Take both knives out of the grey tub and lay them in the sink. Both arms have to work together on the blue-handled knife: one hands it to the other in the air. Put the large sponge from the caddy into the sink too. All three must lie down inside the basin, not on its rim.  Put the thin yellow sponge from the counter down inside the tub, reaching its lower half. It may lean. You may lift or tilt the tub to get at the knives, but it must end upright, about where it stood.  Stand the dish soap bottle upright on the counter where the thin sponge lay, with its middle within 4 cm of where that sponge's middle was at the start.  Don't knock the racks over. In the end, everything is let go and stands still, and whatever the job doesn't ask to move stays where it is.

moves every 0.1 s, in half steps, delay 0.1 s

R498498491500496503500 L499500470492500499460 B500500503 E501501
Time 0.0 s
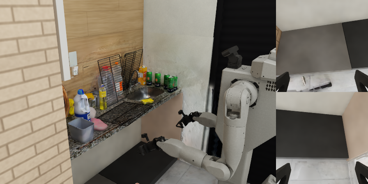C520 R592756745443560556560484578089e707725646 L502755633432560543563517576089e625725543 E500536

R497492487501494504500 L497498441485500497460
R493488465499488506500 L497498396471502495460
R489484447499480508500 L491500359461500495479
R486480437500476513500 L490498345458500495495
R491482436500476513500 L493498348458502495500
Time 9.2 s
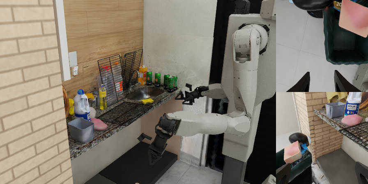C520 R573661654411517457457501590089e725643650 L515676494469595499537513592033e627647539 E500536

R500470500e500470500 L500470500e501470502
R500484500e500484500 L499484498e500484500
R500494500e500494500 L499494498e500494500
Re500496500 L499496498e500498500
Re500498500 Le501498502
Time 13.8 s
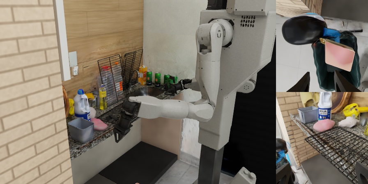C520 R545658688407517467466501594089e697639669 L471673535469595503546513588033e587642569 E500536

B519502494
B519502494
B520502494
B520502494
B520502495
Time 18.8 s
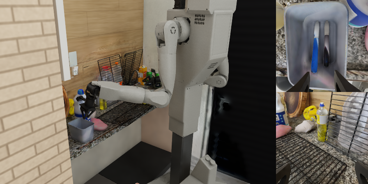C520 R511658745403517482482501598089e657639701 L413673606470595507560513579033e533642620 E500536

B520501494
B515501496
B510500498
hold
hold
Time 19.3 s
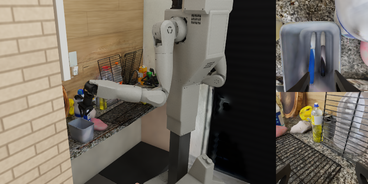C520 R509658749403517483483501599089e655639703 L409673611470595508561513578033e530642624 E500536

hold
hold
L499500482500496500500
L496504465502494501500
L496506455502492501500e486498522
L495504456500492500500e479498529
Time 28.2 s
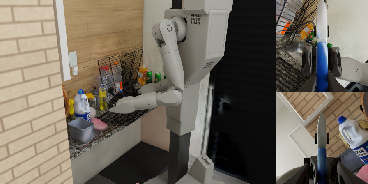C520 R467654691440460431427563526040e598640706 L470660689525486596573438471014e559640622 E500536

R475482480
R484486481
R489490485e493494513
R494494488500498500460e497496515
R498496499502498501460
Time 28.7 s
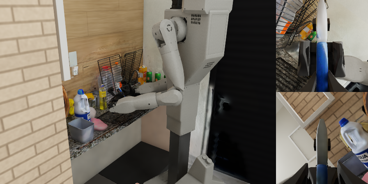C520 R463652687440459431427563527032e596639706 L470660689525486596573438472014e559640622 E500536

R500500510500502500476
R502498504500500500488
R502498501500500500489
R500498503500500500489
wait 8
L501498498500500500520
L501496498500500500520
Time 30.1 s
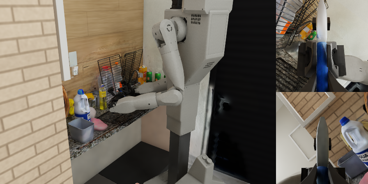C520 R463652687440460431427563527012e596639707 L470660689525486596574439471016e559640622 E500536

L500498500500500500517
R501498496
R501496496
R500496497
R500496497
R500496497 L493502475
R501498498 L486504451
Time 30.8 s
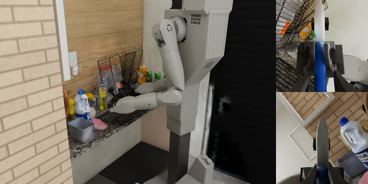C520 R463652688440460431427563527012e596639708 L470660689526485596573439471032e559640620 E500536

R526508529 L475508418492498504500e474484407
R551518559 L467510399485498507500e466474377
R574528588507506493490e582510554 L463510397466498513500e467464365
R582530601515512486490e607512557 L458506408455496517500
R586522597522516479490e625510549 L467494427456498520500
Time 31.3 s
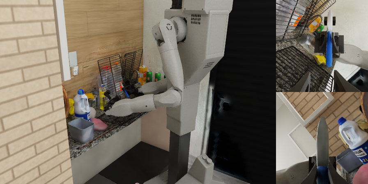C520 R471655699438463431428563530012e604640713 L463663669523501597577439482032e554636601 E500536

R560512563517514483490e592504527 L481492464475500511500e480464419
R563508560521516481490e595500522 L485496467475500511500e480456411
R568504569529518474490 L477500444461498516500
R583500580532520473490 L461494425453496520500
R587510598536524471490 L465492433454498519500
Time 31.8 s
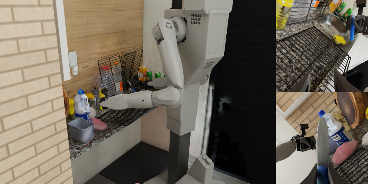C520 R488657720422494438450566556012e631640722 L453663654515538591587450506032e550627580 E500536

R588510593534522470490 L470496439455498517500
R585506584531522471490 L467494437457496518500
R581504579533522472490e587476506 L467494434456496520500
R581506579533520472490 L467494434454496519500
R580506580530522472490 L467492437455498517500
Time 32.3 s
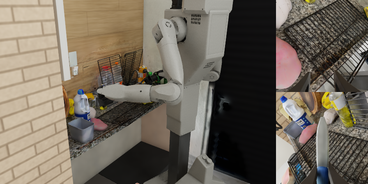C520 R506660742414529458479555581012e653636727 L446664639504569572592469525032e547619569 E500536

R579506582530522472490 L463494439458494517500e489482482
R578508586533522472490 L460496439459492515500e492494494
R571514586530520472490 L459498448469484509500
R566520590529520474490 L457500454474480506500
R557528598528518476490 L446502451478476504500
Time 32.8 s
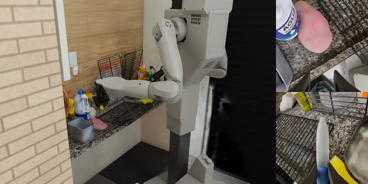C520 R523663765419557487507531595012e667630731 L436664623490590543591491541032e543615564 E500536

R551536604525518476490e517476537 L441502452482470501500e476526530
R542546609524518478490e505478544 L437508454490462497500e474542550
R535548622525516479490 L435510467498458496500
R530554623524516480490 L436514469500456493500
R525558619521516481490 L430516467502450494500e452620720
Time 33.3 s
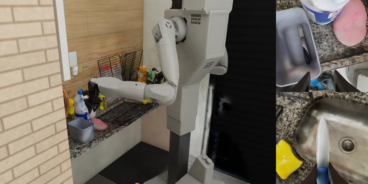C520 R536675792433573514527506596012e669626738 L422666610481595526576497565032e537622573 E500536

R518554605519514484490 L429520468503446492500e438610732
R513544594518512486490 L429528466504442491500e422596740
R507526565511508491490e478494526 L445532477504452491500e430578716
R502514541506504495490e486492522 L461538489506460492500e440562691
R499502519 L474542498506470492500e452548665
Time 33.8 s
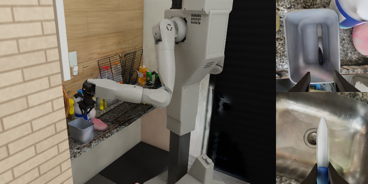C520 R540688814445578531536489593012e662627744 L413667603476595520562499578032e532635596 E500536

R500496510 L485542507506480492500e462534641
R502496501 L492536514506488495500e472522610
R502498501 L496528519505494496500e481514580
L499514519
Re506488512 L501504508
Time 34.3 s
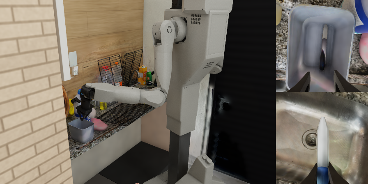C520 R540687816446578532536488592012e662626746 L410674605478595521553494585032e526641618 E500536

Re507488510
R502494504 Le494500518
R500494503 Le494500518
L496496505
L500500507
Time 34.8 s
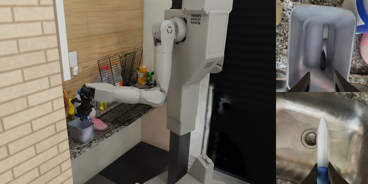C520 R540688816446578532536487592012e662625747 L410674603477595519552495585032e525641620 E500536

hold
hold
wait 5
R498516506502498494490 L505512496498502499495
R496534509501496488490 L510524493497502498495
R490566520500494476490 L516544492493504493500
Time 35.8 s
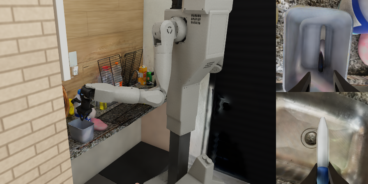C520 R540690816448579532535486593012e660625748 L410675604478596520554495584029e525641621 E500536

R484586528501494468490 L517554490491506489500e499500514
R477590528501494471490 L511550491489508487500e488498516
R474584528500494476490 L503542502494506488500
R481580523500496483490 L500536507494504488500
R485580517500498490490 L498536503491504489500
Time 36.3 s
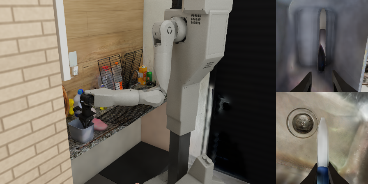C520 R538714824467589532525476594012e643627754 L414690603490599513558495581027e523642624 E500536

R492586504 L496534499491504489500e475496517
R496588495 L496534499491504489500e472496524
R490574500 L494530508495504494500
R493572500 L496528505
R488556503 L500530497498502499500
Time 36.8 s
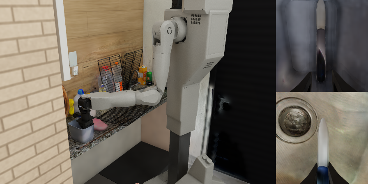C520 R537735826469590531524475594012e628628754 L414699603498600507560496580027e519641627 E500536

R484544501 L504532498e489498529
R483530503 L502526501e488498533
R485522504 L499522509500498500500
R487514501 L500516510
R492510497 L502510501
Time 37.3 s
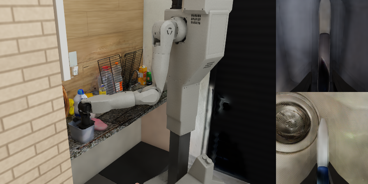C520 R535742828469590531524476594012e617629753 L414705602499600507560495580027e517641631 E500536

R496504495498498499524 L500502500498500499472
R497502493498498499524 L500498500498500499472e493496513
R499500494498500499519 L498496499500500500486e493496513
R499500494 L496498505502500501486
R497500493 L499498502500500500486
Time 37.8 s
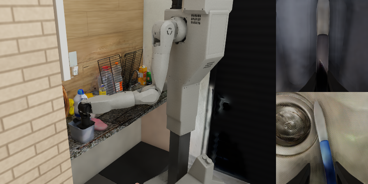C520 R534743828469590531524476594034e615628753 L414706602499600506560495580014e517641633 E500536

R497500493
hold
hold
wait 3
R504474495 L500488500
R507448493 L498478499500500503490
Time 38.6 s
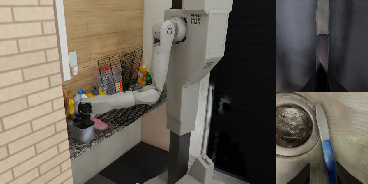C520 R534743827470590530523476594034e616628753 L414706602499600507560495580014e517641633 E500536

R515408486 L497460498502500504490
R532386486 L497448498502500504490
R540370482502502501500e627486506 L496440495506500509490e507500510
R535360476e619482503 L497436493509498514490e512500514
R531360463503502510500e616482490 L496432499513498519490
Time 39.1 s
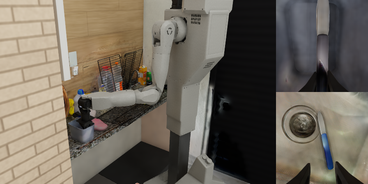C520 R536716822469590530524477594034e640627753 L414694601493599511559495581014e519642633 E500536

R531366453505502516500e613484481 L495428506517500525490
R536382440505504524500 L496428505517500525490
R539396429504506525500 L500430500518500523490
R538398424503508530500 L506434509516508522490e532502476
R532388415504508535500e602488428 L512436514515514521490e543502462
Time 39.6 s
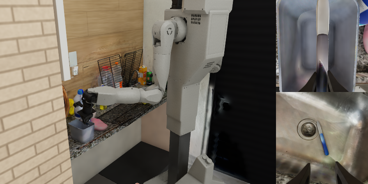C520 R542687811454582535533478592034e663625746 L412676603473592527561495579014e524642634 E500536

R532374412506510539500e602482424 L534450507509524514490
R536366410506510539500e603478419 L548460505509530511490
R540360408508510540500e602474414 L558466519509540509490e564494425
R539352402507512545500e599470408 L564472524507546507490e573488402
R540344398506512546500e596468402 L577474524504556508490e578482389
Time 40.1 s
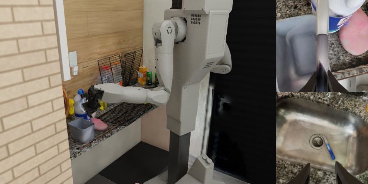C520 R546663797438566543544484589034e680623732 L421668609473586544581495559014e535642623 E500536

R542338395508512547500e592464394 L584468517504560508490e574476391
R542334395508512547500e587464387 L584468527504558508490e568472399
R535370414505510538500e567470410 L556480518501538506490e550472418
R536364413503512540500e562468407 L554484527502534504490e543472427
R534372419505510538500e554468408 L558482547502536504490
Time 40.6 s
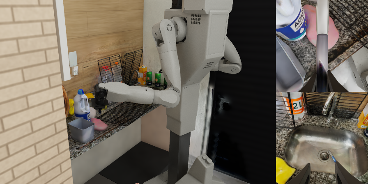C520 R552638782426546550552492585034e692618717 L437663616488582555597498524014e548638604 E500536

R529382422504510535500e545470411 L566482570505540504490
R524414443501508526500e532476432 L564486599508536503490e539472449
R515448462499504514500e520484455 L569494617507532500490e539466439
R508480486 L577498625504532498490e532468442
R504492501 L572496626504528498490
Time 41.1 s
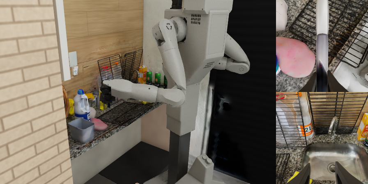C520 R556621770422532553556501583034e699614704 L452661639503579561600499495014e555634596 E500536

R502494504 L562496633506524499490
R502496504 L560494639507526500490e482486470
R500496503 L562494643510526500490e463484456
R500496503 L566496634506530499490e449488461
R502496501 L561496628504528501490
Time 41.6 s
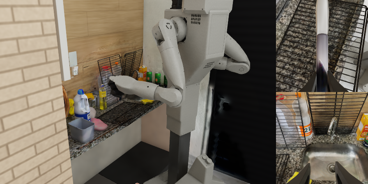C520 R556621771422532554557501582034e699614703 L469662675520575563596499471014e554632592 E500536

R502496501 L555492636506526502490
L553494645506524502490e431518531
L549498644506522502490e419516533
L543512632498522506490
L536516635497520510490
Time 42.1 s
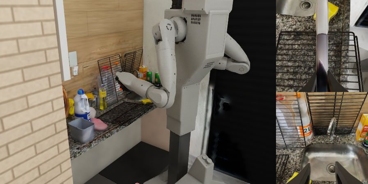C520 R556621771422531554557501582034e699614703 L487665712535574558586500449014e539637600 E500536

L538522641496516512490
L535530639493514513490e440518593
L528536632489512515490e444514595
L512520585493508510490
L509522586493504513490
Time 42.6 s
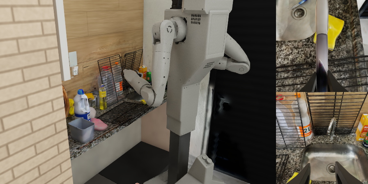C520 R556621771422531554557501582034e699614703 L499673741536580549578503438014e529641618 E500536

L506518561495502511490
L526526580493508510490
L516512563495504506490
L514524584493504510490
L512512565497504508490
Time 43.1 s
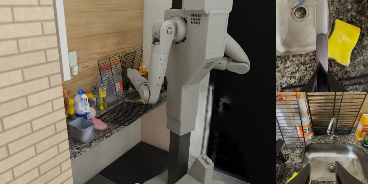C520 R556621771422531554557501582034e699614703 L502681759529586542575506434014e524642635 E500536

L520524581493506510490e478492578
L516512563495504506490e482492559
L516524583492506511490
L508512567496504509490
L520518581495506511490
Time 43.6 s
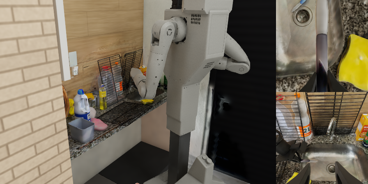C520 R556621771422531554557501582034e699614703 L507689776524591534571508430014e522641652 E500536

L528524594493508510490
L520524581493506510490
L514500562498504506490
L505492531
L495500506
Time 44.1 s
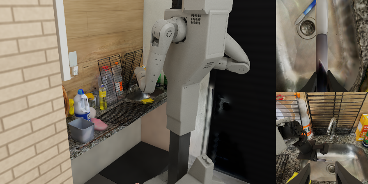C520 R556621771422531554557501582034e699614703 L513693791520593530567509426014e522637668 E500536

L497502498e488496499
L497500498
L497498498
L500494503
L500494503
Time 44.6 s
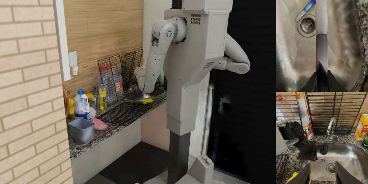C520 R556621771422531554557501582034e699614703 L512694790519594529567509426014e521637668 E500536

L500496503
L500496503
L502496501
hold
hold
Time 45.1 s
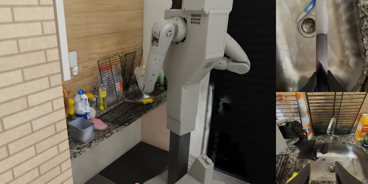C520 R556621771422531554557501582034e699614703 L512693791519594529567509426014e521638668 E500536

hold
R500512500e500512497 L498512499e499512502
R500526500e498526499 L500526500e499524502
R498538499e500538500 L500538500e499538502
R498544499e500544500 L500544500e499544502
R500546500e501546498 L500546500e499544502
R500546500e501546498 L500546500e500544503
R500546497e501546498 L500544500e500544503
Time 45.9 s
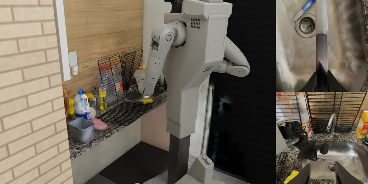C520 R556628771422531554557501582034e699621703 L512700791520594529567509426014e521644668 E500536

R500534497e501534498 L500532500e500534503
R498522499e501522498 L500522500e499522502
R498512499e500514500 L500512500e499512502
R500508500e500512500 L498510499e500512500
R500510500e500512500 L500508500e499512502
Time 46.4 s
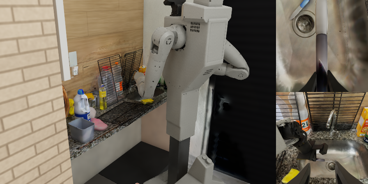C520 R556632772422531555558500582034e699626703 L512706791519594529567509426014e521649668 E500536

R500510497e502514501 L500510500e499514502
R500512497e500514500 L500510500e499514502
R500510497e500512500 L502508501e499512502
R500510497e500512503 L500508500e499512502
R498508499e500514503 L500508500e500514500
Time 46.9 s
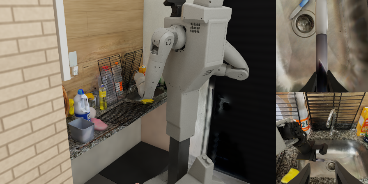C520 R556634772422531555558500582034e699627703 L512707791519594529567509426014e521650668 E500536

R498512499e500514500 L500510500e500514500
R500510497e500510500 L500508500e502510501
R500510497e500510500 L500510500e500512500
R500510497e502512501 L501510498e500512500
R500510497e500510500 L500508500e500510500
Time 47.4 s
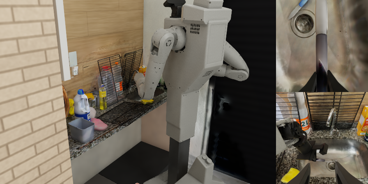C520 R556635772422531555558500582034e699628703 L512708791520594529567509426014e521651669 E500536

R500506497e500506500 L500504500e500506500
R498504499e500506500 Le500506500
R498504499e500504500 Le500504500
R500504497e500504500 Le500504500
R500504497
hold
hold
hold
hold
hold
hold
hold
hold
hold
hold
hold
L498504499
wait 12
L503522502497500500490
L505542504494502501490
L507574507490504503490
L512590511489506505490
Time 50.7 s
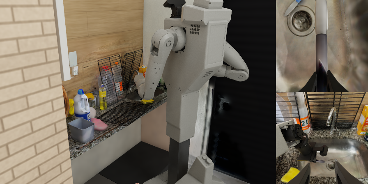C520 R556636772422531555558500582034e699629703 L512714791519594527567507426014e521651671 E500536

L515594513489504505490
L514590515490504503490e501478557
L513576517493504503490e496478556
L506564516494502501490
L501546516
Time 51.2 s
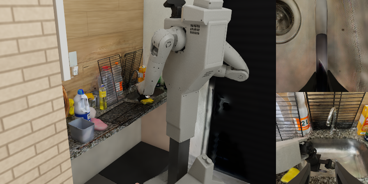C520 R556636772422531555558500582034e699629703 L514738793516597518563504423014e523646683 E500536

L509536514
L510524510
L508516506
L503506507501500498521e490496507
L499502504500500500521e485498504
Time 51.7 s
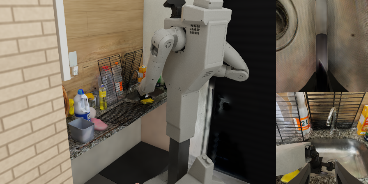C520 R556636772422531555558500582034e699629703 L516744794516597517563503423015e525644689 E500536

L495500504499500502518
L490502500
L493502500
L496504499
L497504500
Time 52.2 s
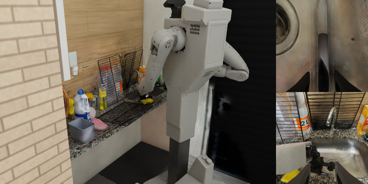C520 R556636772422531555558500582034e699629703 L517743795516597517563503422033e524643689 E500536

hold
hold
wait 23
L498476496502502497500
L497450493504502495500
L489408487506504492500
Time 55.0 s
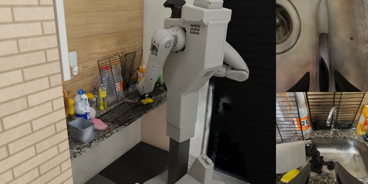C520 R556636772422531555558500582034e699629703 L516737796518597519562503422033e521644686 E500536

L488388476505506489500
L486374475508508489500e438520428
L484374478508508489500e439512441
L480386466509510487540
L480396459512508484540
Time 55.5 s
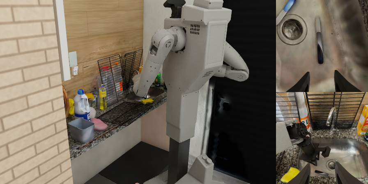C520 R556636772422531555558500582034e699629703 L515709791529593521558501418041e510648672 E500536

L492430425515514476540
L490462397517520470522
L491486373516522464510
L488492369517522463500
L492492384514520466500
